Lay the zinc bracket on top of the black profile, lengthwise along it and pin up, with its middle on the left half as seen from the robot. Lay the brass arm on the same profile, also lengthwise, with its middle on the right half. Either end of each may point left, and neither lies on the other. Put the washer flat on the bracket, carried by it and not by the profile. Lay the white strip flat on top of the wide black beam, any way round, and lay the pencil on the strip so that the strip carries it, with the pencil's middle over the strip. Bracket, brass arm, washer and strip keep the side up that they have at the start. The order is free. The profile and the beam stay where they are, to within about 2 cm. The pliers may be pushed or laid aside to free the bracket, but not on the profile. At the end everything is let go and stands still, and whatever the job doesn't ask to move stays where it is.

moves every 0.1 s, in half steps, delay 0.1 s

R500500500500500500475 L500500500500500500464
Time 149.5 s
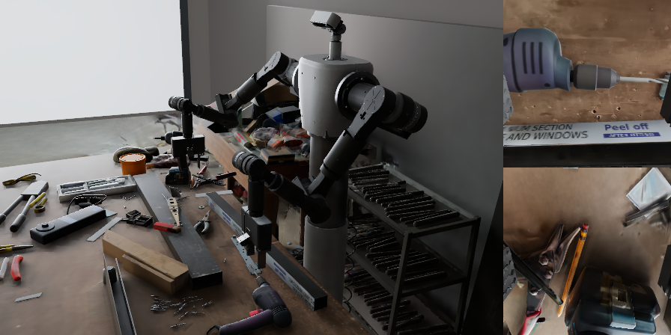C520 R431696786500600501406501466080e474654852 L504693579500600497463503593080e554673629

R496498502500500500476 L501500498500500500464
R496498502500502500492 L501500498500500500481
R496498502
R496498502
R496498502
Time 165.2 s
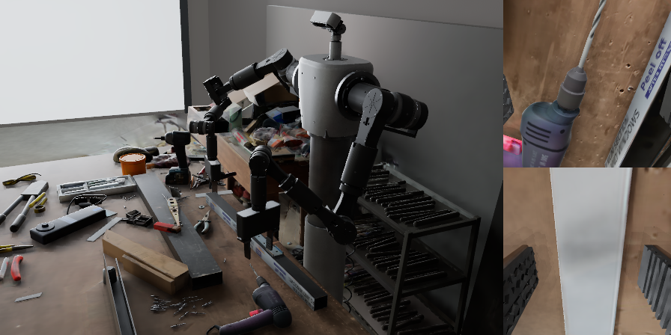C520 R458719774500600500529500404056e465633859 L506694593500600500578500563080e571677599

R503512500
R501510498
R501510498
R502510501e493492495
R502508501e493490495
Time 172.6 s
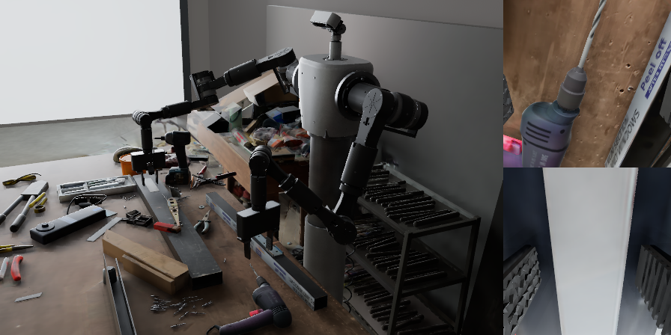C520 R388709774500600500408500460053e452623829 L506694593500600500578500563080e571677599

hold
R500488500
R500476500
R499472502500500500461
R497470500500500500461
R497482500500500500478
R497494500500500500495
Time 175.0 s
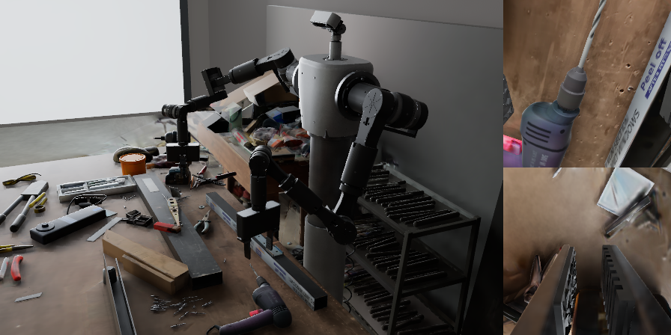C520 R428703783500600499400500496014e461624860 L506694593500600500578500563080e571677599

R514502508e503500507
hold
hold
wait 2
R503528500e502510494
R509584501e509530491
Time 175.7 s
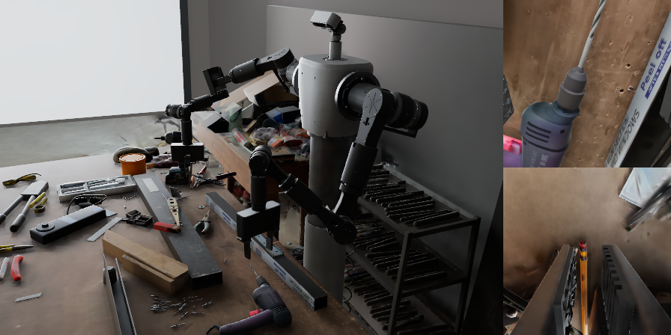C520 R430705783500600499400500496014e463624863 L506694593500600500578500563080e571677599

R514594505e510536490
R515548503e505520493
R507512500
hold
hold
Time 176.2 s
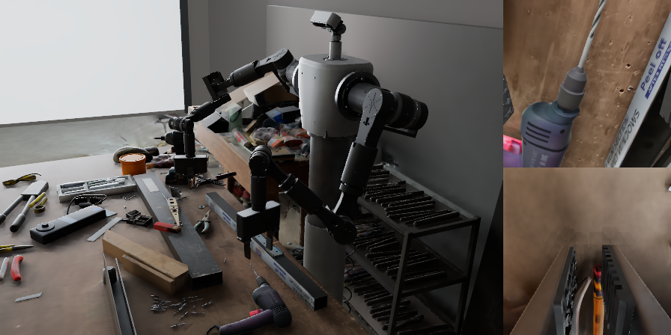C520 R433718785501600500400501496014e464629862 L506694593500600500578500563080e571677599

hold
R497502498500500500505
R495504497501500498505
R495504497
R497502498
R497502498
R497502498
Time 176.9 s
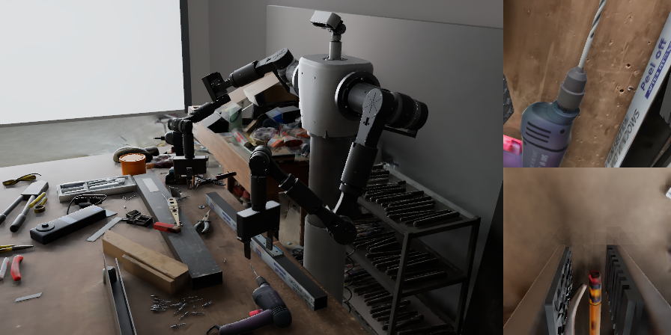C520 R432719784502600500400502496019e464629861 L506694593500600500578500563080e571677599

R498502499
R500504500
R500504500
hold
R500504500
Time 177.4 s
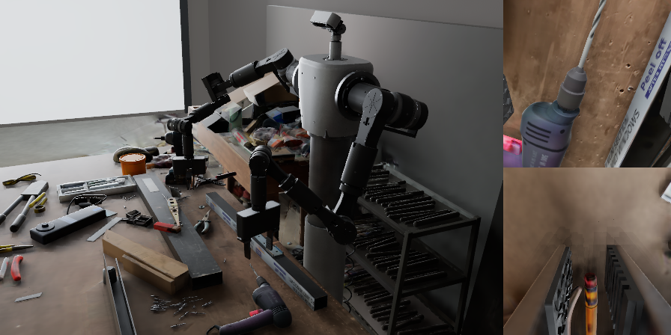C520 R431719784501600500400501496019e464629861 L506694593500600500578500563080e571677599

R500504500
R500504500
hold
R501504498
R501506498
R500506500
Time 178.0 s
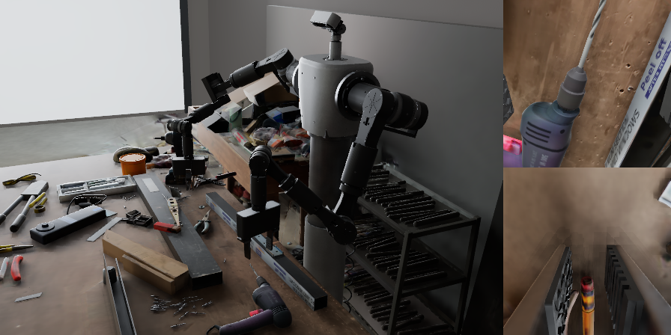C520 R431720783501600500400501496019e464630860 L506694593500600500578500563080e571677599

hold
hold
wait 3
R496500502
R493500503
R494500501
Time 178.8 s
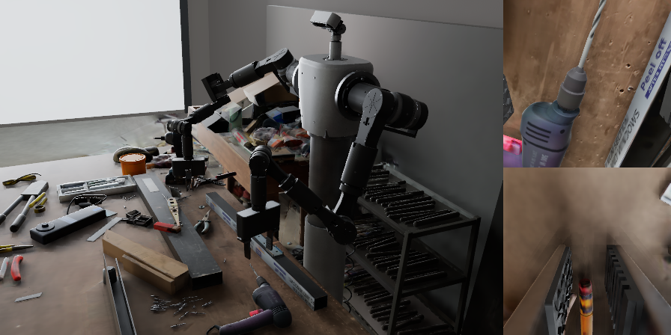C520 R430721784501600500400501496019e464630860 L506694593500600500578500563080e571677599

R495500504
R495500504
R496500502
R494500501
R494500501
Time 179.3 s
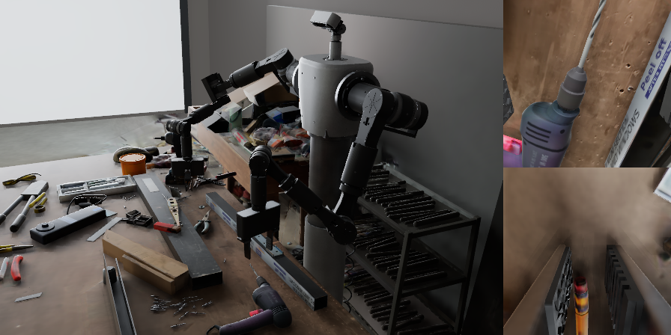C520 R429721784501600500400501496019e464630860 L506694593500600500578500563080e571677599

R494498501
R494498501
R494500498
R496500499
R496500499
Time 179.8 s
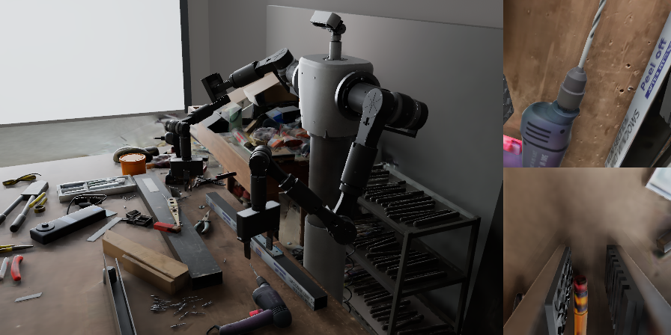C520 R428722785501600500400501496019e464630860 L506694593500600500578500563080e571677599

R496500499
R496500499
R493498500
R494498501
R496500499
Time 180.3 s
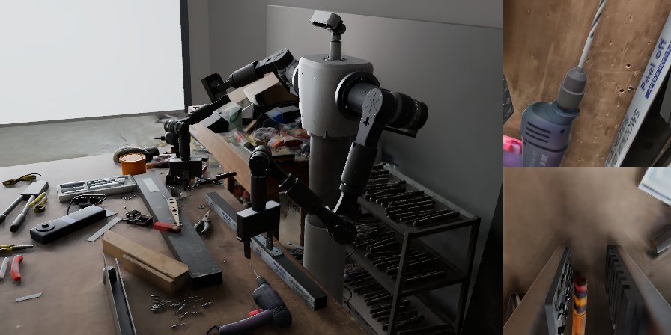C520 R427722785502600500400502496019e463630859 L506694593500600500578500563080e571677599

R496500499
hold
hold
hold
hold
R501500508503506502500
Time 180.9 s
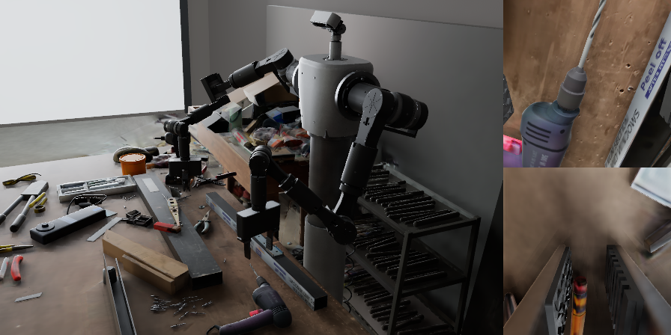C520 R427722785502600500400502496019e463630859 L506694593500600500578500563080e571677599

R502500518506510502500
R502500521507510500500
R502500521508510499500
R502498521508510499500
R501498520507512500500
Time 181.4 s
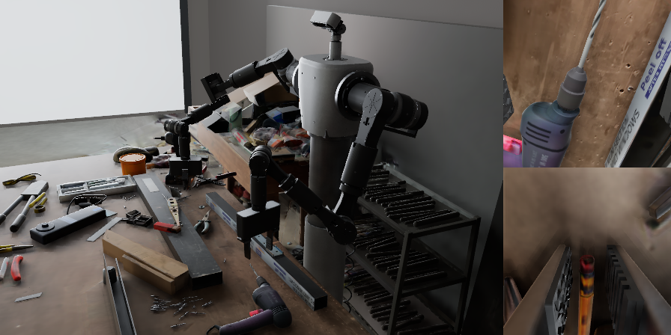C520 R427721789502600506400501506019e463630859 L506694593500600500578500563080e571677599

R499500512504506501481
R500500503500500500481
R500500500500500500493
R499500502500500500493
R502500501500500500493
R501490498
R501480491
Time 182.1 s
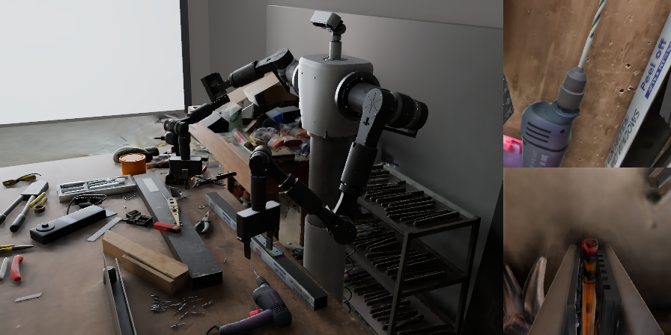C520 R427721791502600509400501509007e463629859 L506694593500600500578500563080e571677599

R500484483
R500490476
R501494471
R501496471
R502496472
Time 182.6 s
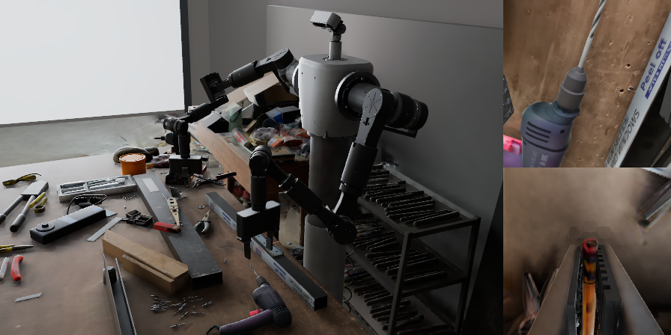C520 R428718785502600509400501508007e461629855 L506694593500600500578500563080e571677599

R502496472
R501496471
R501496471
R502496472
R502496472
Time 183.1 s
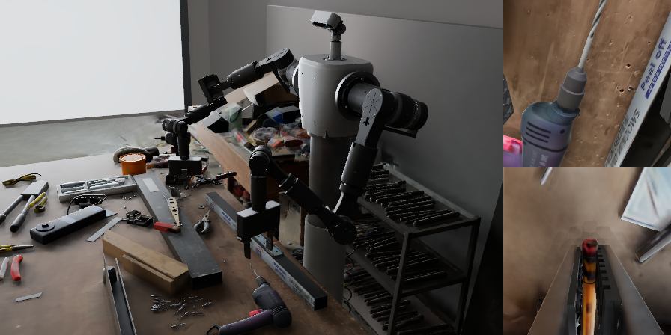C520 R428717778502600509400501508007e459630850 L506694593500600500578500563080e571677599

R501496471
R501496471
R501492474
R501488474
R500486476500498500493
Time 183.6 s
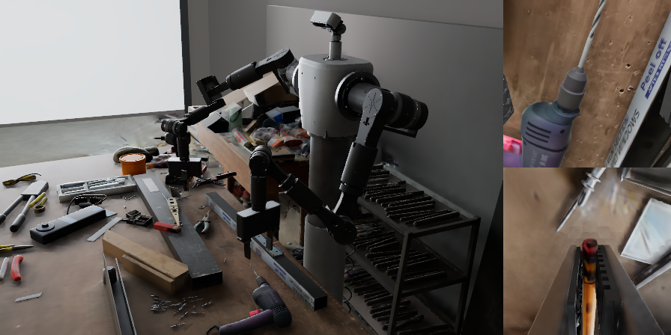C520 R429716772502600509400501508007e458631844 L506694593500600500578500563080e571677599

R501484478
R501482478500496500493
R499480480
R499480480499496502493
R501480478
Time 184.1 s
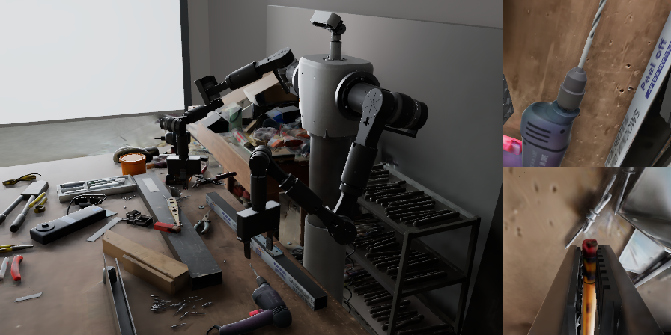C520 R428711767501600509400500506007e456630840 L506694593500600500578500563080e571677599

R502480480
R499480480500496500493
R499480480
R501480478500498500493
R501480478498496499493
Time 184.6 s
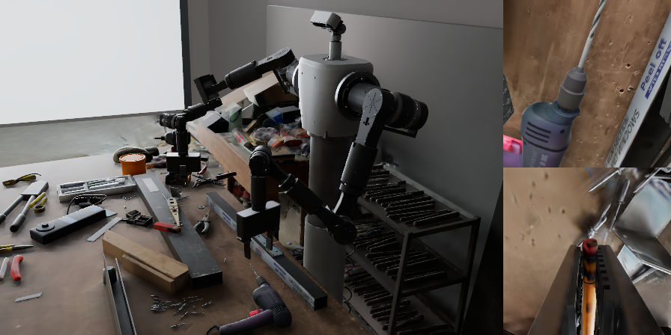C520 R429706762501600509400500503007e455628836 L506694593500600500578500563080e571677599

R501480478
R500480483500498500493
R501480481500496500493
R499488487
R499496494
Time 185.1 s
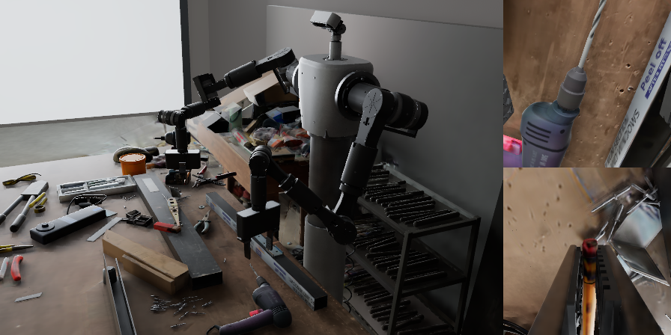C520 R429702757501600509400501500007e454626832 L506694593500600500578500563080e571677599

hold
hold
R494500498e500500497
R476500496499494502493e499498492
R456500493499486502493e496496485
R440502492499482502493e496494475
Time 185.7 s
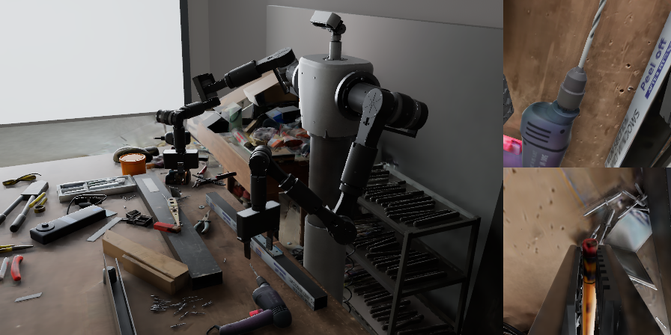C520 R424702757500600508400501494007e453626830 L506694593500600500578500563080e571677599

R430502492499480502493e495492469
R426502494500476500493e494490467
R426502497500476500493e494490464
R430502502500478500493e495490465
R438504505501478498493e496490468
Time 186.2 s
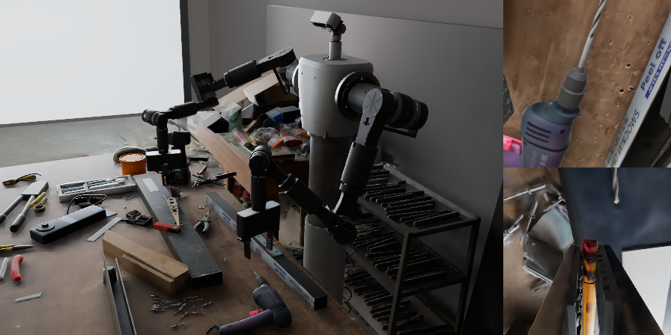C520 R404703756498600508404500471007e452624823 L506694593500600500578500563080e571677599

R451504504501482498493e496492470
R466502503500486500493e498494479
R482502502500492500493e500496490
R493500503e499498494
hold
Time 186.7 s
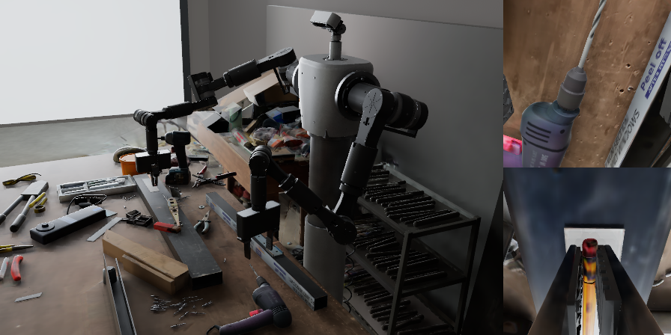C520 R396704757498600508408501460007e451622818 L506694593500600500578500563080e571677599

hold
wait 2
R496508502
R493516503
R494512501
R498512499
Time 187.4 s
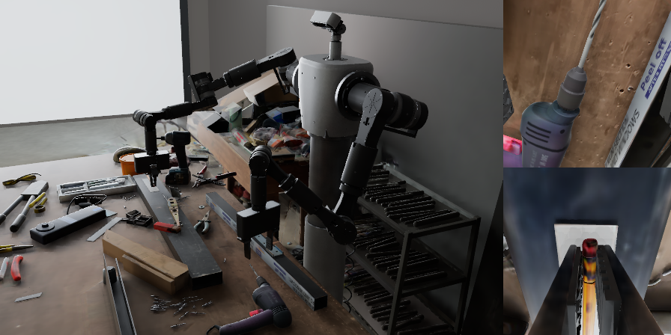C520 R394705757497600508408500460007e451623817 L506694593500600500578500563080e571677599

R500516500
R500514500
R500512500
R502512501
R502508501500502500514
